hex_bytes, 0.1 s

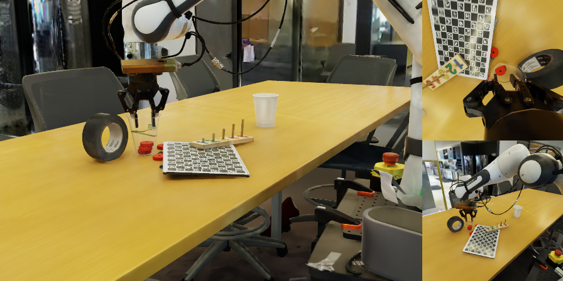R -183 261 1326, 1 100 1, -97 1 -23, 41. Camera 349, 0 23 97, 100 2 0

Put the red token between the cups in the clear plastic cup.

8017F877D809804800877
